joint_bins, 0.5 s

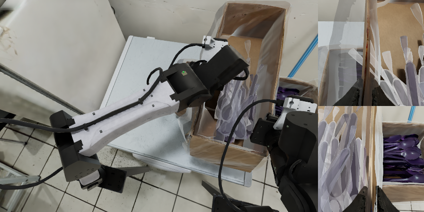R joints 15 53 51 -42 16 12, 281 -245 286, 74 -9 -67, -9 -100 3, 11. L joints -49 116 108 -42 -29 -34, 413 -69 281, 74 -10 -67, -10 -99 5, 11. Camera 112 -32 745, 30 19 -94, 22 -97 -12

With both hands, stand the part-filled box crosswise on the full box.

127 128 128 132 128 127 70 127 126 128 132 126 128 70
